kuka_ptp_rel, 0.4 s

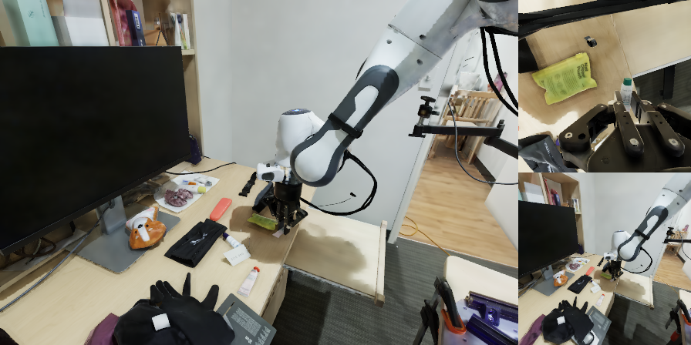R joints -44 40 24 -119 -32 153 -75, 532 -170 50, -2 1 -100, -99 17 2, 18. Camera 267 386 550, 48 -74 -46, -82 -57 5

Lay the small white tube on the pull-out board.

PTP_REL {A1 0.85, A2 -1.75, A3 -3.12, A4 -3.23, A5 2.64, A6 3.01, A7 12.08}
GRIP(0.0)
